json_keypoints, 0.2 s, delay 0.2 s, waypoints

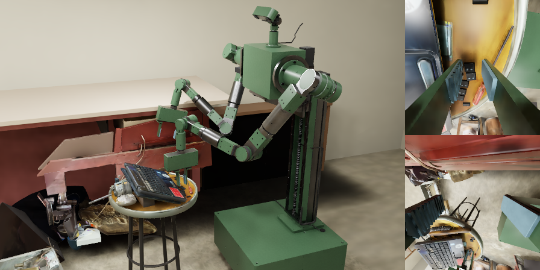R 394 -398 128, 28 1 -96, -96 -3 -28, 86. L 424 -31 25, -1 -1 -100, -99 -15 1, 28. Camera 938 1681 909, -32 -88 -34, -94 34 0
{"right": {"points": [360.4, -398.6, 243.0, 444.6, -396.0, 142.4, 342.8, -399.5, 113.0]}, "left": {"points": [425.0, -30.0, 144.5, 400.3, -34.2, 24.7, 447.9, -27.2, 24.3]}}

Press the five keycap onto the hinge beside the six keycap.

{"right": {"points": [360.3, -398.2, 242.9, 444.5, -395.7, 142.4, 342.8, -399.1, 112.9]}, "left": {"points": [426.0, -29.8, 135.9, 403.4, -33.1, 15.9, 448.9, -26.6, 16.0]}}
